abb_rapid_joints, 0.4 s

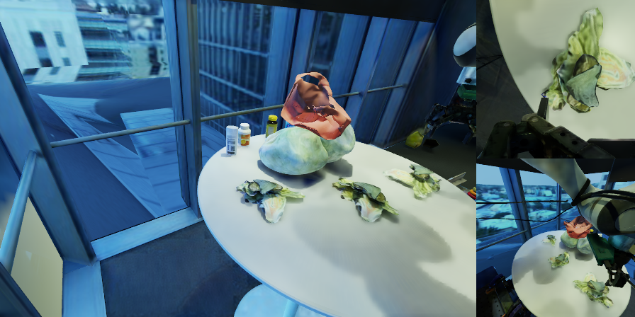R joints -9 28 -29 -105 18 126 11, 524 -362 173, 0 1 -100, 83 56 1, 88. Camera 312 557 444, 73 -48 -48, -53 -85 5
MoveAbsJ [-8.5,28.4,-29.2,-105.2,17.8,126.2,11.2], vmax, fine, tool0;
g_MoveTo 87.8;

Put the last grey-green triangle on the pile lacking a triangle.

MoveAbsJ [-7.5,26.8,-29.6,-107.2,16.5,127.0,12.5], vmax, fine, tool0;
